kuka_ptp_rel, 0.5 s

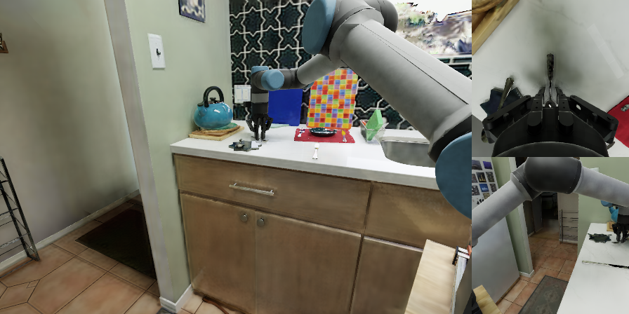R joints -209 -31 48 -107 -90 -8, 796 -293 22, -1 0 -100, -37 -93 0, 22. Camera 137 523 285, 67 -66 -33, -71 -70 -3

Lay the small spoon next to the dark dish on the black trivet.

PTP_REL {A1 -0.01, A2 -0.03, A3 0.08, A4 0.00, A5 0.01, A6 0.00}
GRIP(0.0)
